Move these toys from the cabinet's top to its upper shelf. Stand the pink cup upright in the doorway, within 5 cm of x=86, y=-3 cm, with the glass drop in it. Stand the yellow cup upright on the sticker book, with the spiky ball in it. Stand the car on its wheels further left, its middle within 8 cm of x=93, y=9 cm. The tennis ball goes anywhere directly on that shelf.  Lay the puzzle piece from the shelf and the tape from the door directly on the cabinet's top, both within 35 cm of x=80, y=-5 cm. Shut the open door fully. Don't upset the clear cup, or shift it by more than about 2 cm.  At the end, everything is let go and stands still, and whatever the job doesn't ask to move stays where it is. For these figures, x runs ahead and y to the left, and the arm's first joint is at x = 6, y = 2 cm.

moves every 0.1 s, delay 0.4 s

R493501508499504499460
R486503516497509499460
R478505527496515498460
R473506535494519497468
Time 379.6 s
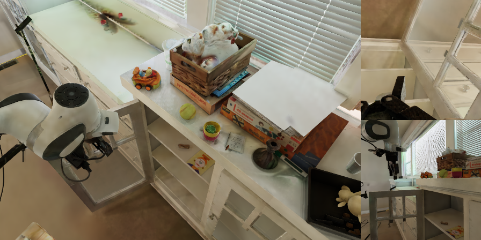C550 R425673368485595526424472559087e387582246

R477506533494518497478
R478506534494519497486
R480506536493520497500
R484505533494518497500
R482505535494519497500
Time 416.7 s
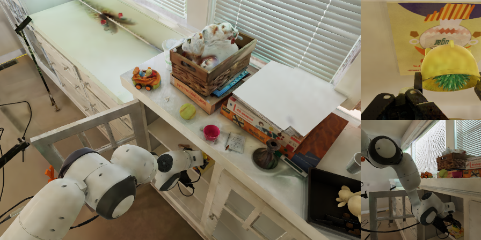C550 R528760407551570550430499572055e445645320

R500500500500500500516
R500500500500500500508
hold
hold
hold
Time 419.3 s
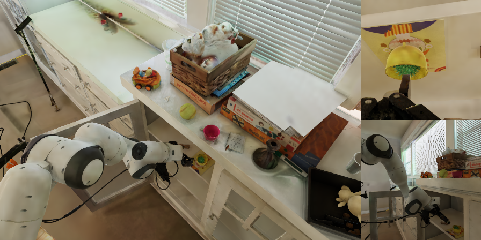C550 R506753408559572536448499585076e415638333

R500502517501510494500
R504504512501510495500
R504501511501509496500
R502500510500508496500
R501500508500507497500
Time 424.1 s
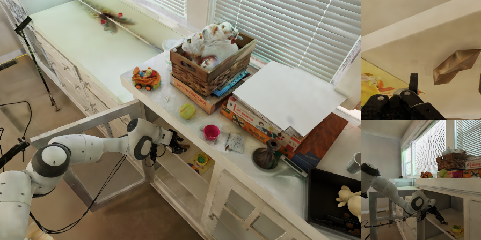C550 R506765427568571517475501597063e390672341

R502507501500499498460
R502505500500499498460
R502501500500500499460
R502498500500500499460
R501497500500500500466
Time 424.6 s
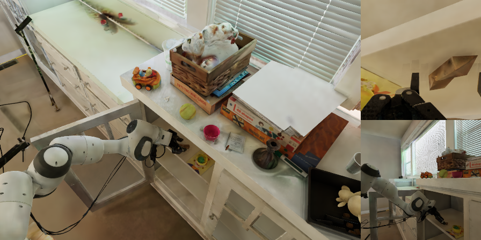C550 R505767428568571518474500597052e391673341

R499501498499501500473
R498504497499501501478
R498503497499501501478
R498503497499501501478
R498503497
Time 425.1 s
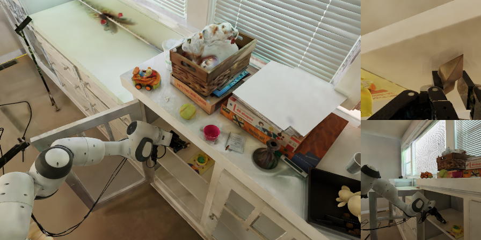C550 R506767429570569520473499596022e391674341

R498503497
R498503497
R498503497
R487494494
R477485491
R477485491
R481485493
R489486495
R497486496
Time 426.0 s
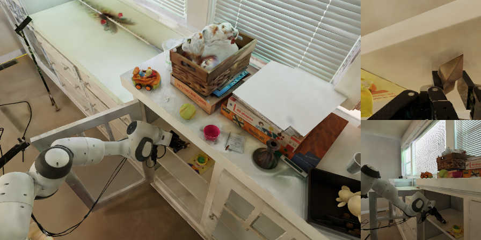C550 R505767428570569519474500597022e390674341

R500486497
R500486498
R499487500
R497490502
R497494502
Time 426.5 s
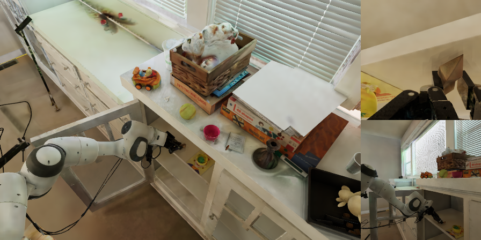C550 R501766427570570517474502597022e385672341

R499497502
hold
R502501500
R502501501
R502501501
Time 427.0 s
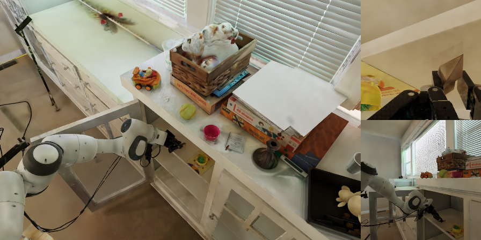C550 R500763427569570518475499597022e385669341

R502500502
R502500502
R502500502
R502500502
R502500502
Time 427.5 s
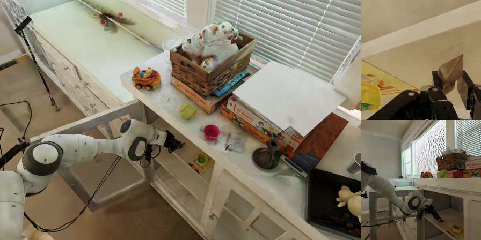C550 R500763426569570519474500597022e385668341

R494496500500494499490
R487492498500488499490
R476488493500482500490
R467484488499479502490
R461476483498477504490
R457469481497475505490
R455462478495474507490
R455456474493473508490
R456449466491474509490
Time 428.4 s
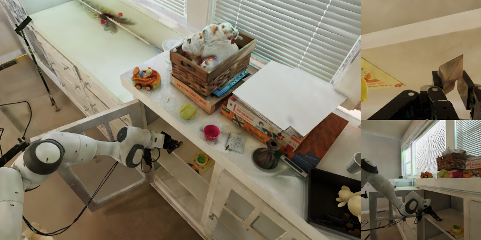C550 R494761426566566534454500589022e389658341

R456446458490474510490
R456441452489475511490
R456437448488476511490
R467454456490484508490
R471451457490487507490
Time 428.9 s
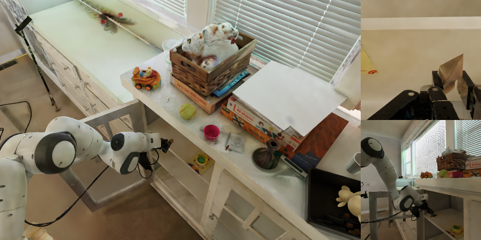C550 R482748421549572549428502570022e405629332

R473449459490488507490
R477441463490490507490
R486431464491492505490
R494425466492496503490
R497425469493499502490
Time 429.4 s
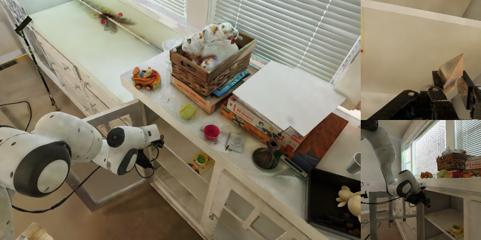C550 R472727412531579553414500551022e414603311

R498428472494501502490
R499430475495502503490
R501431477496502503490
R504431480496503503490
R513432489499505501490
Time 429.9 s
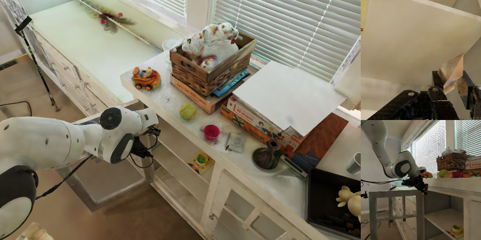C550 R470697407525582551410500544022e411588290

R522434496501507500490
R533453505504510499490
R540472512505513498490
R545487518506514497490
R536499515504512498490
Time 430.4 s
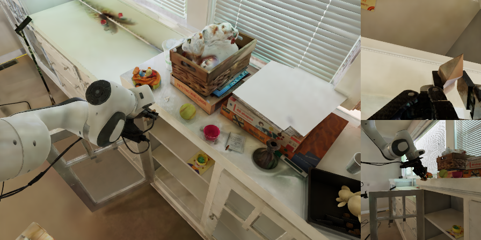C550 R471668405527581552411501545022e403582276

R536512518505511498490
R534519518506511498490
R534522518506510498490
R531523516505509499490
R525518512504508500490
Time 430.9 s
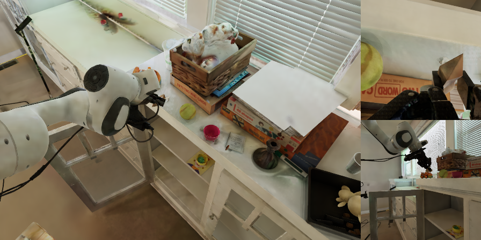C550 R481658409536575555415501553022e404583276

R519517508502506500490
R515517505501505501490
R512518503501505501490
R510518502501505501490
R510518502501505501490
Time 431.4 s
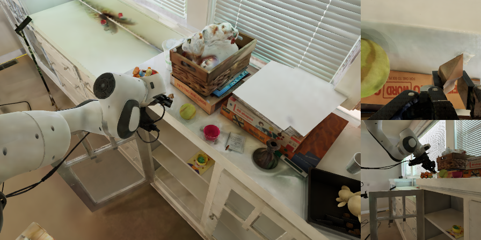C550 R488662414542570558419501558022e408585282

R509519502500504501490
R509519501500504502490
R508516501500504502490
R508513501500504502490
R508511500500504501490
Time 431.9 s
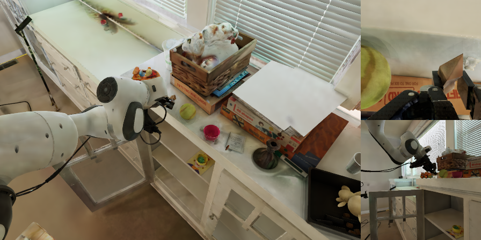C550 R489666415543569558419501559022e410586285

R508510500500504501490
R508509500500504501490
R507509500500504502490
R506508501500503501490
R505506501500502501520
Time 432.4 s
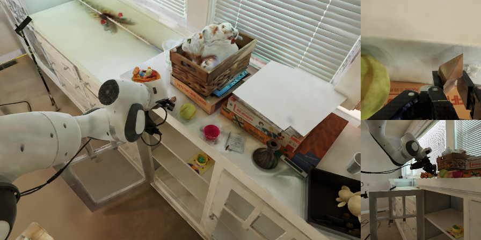C550 R489667415543569558419501559022e411587286

R503503501500502501520
R501500501500501500520
R500499500500500500513
R499499499500500500505
hold
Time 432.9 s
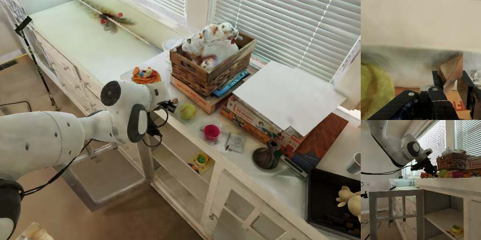C550 R491670415544570556421500562028e412587287

hold
hold
hold
hold
hold
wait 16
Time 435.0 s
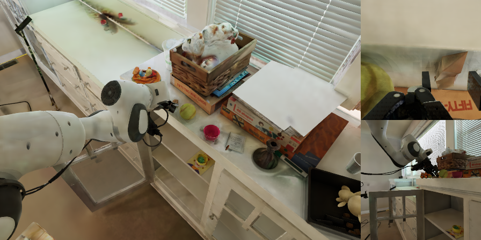C550 R491670415544570557422500562042e412587287

hold
R497489497498500501500
R493477493496500503500
R493462484493499505500
R494450476490499506500
R506454469490499506500
R515464467491499506500
R522478470492499505500
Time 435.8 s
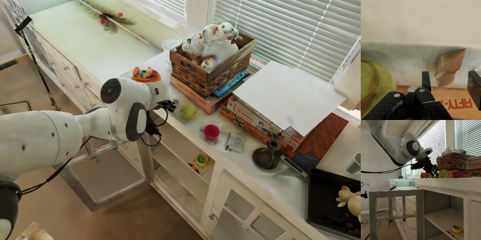C550 R490666413542572555422498563042e410586284

R519490481494499503500
R519495487495499502538
R517497491496499502538
R517496492496499502535
R518495492497499502526
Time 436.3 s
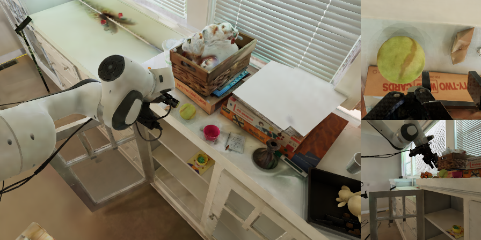C550 R493653401536581547422499562042e405583276

R516494494497500501517
R515495495497500501509
R514495496
R513495497
R514495497498500501500
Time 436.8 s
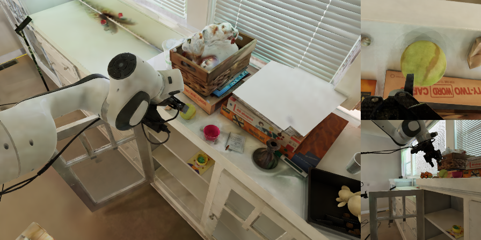C550 R497653396534583544421499562079e405582275

R512496498
R510496500
R509496502
R508497503
R508497503
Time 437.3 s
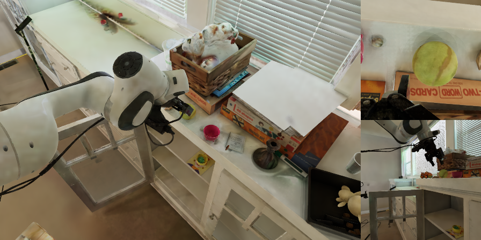C550 R499652393533585542422499562079e406582274

R507498503
R506500504
R504502504
R503502503
R501501502
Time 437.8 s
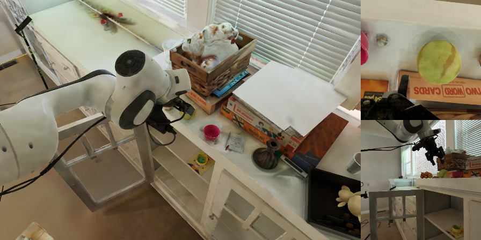C550 R500651393532585542422499562079e406583275

hold
hold
hold
hold
R498500499
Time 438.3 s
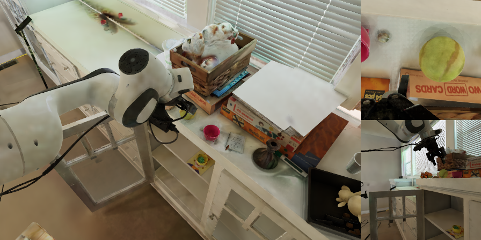C550 R502652394532585542422500562079e407583276

R498500499
R498500499
R498500499
R498500499
R502510503
R505520508
R509532513
R512540518
R515539521
R516536521
R516530520
R516524520
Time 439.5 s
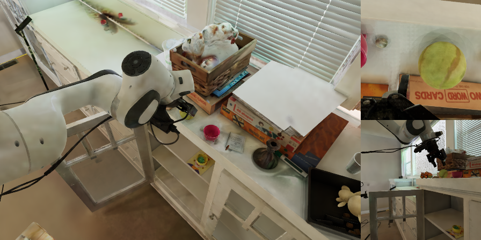C550 R502657395531586540422499562079e409584279

R513514516502499498500
R510507513502499498500
R508501510502500498500
R507499508502500498500
R506499507502500498500
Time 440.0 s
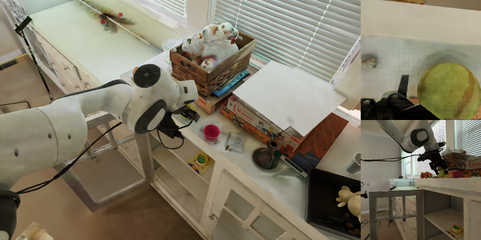C550 R506669400531586540422499562079e413587285

R505501506
R503502504501500499460
R502502502501500499460
R501501501500500500460
R500500500500500500460
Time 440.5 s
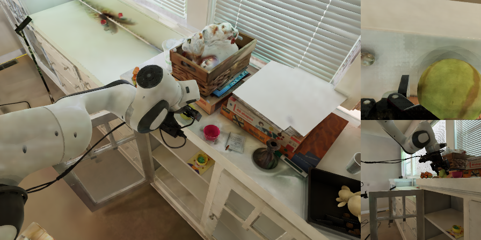C550 R507669402532585541421499562079e414588287

R499499499500500500460
R499499499500500500460
R499499499500500500460
hold
hold
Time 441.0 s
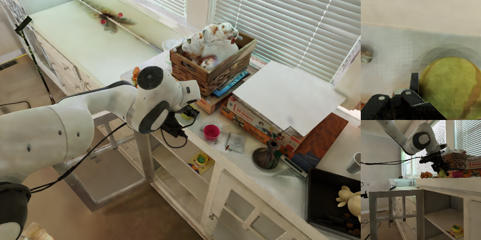C550 R508670403532585542421500562062e415588287

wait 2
R495488495
R492476492
R486458486
R481445480
R483456481
R487472484
R492490488497501501490
R496502491497501501490
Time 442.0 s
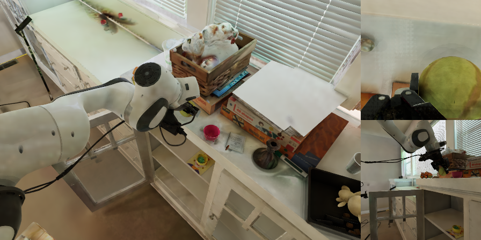C550 R506662402533584543421499561062e413587285

R497506492497501501490
R498504494
R499502496
R499499497
R499498498
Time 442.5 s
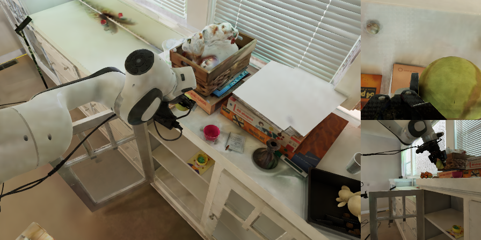C550 R503654399532584543421499561062e409584280

R499498499
R499498499
R499498499
hold
hold
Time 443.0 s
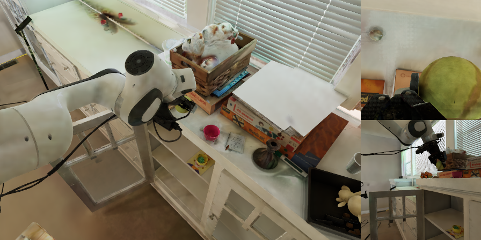C550 R503655398532585542421499562062e409584280

hold
hold
hold
hold
R488502491
